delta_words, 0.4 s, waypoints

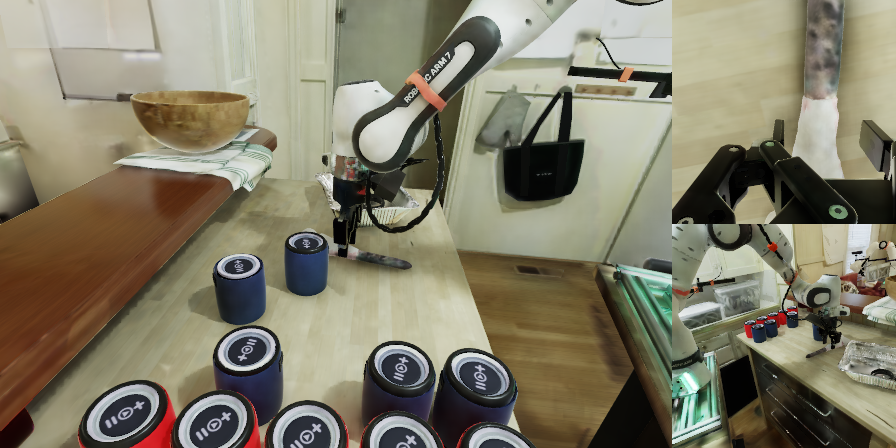R 41 412 700, 0 100 -1, -32 -1 -95, 56. Camera 440, 2 45 89, 100 -4 0

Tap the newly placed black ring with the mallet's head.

R left 5 down 13 away 4 tipaway 0 close 1
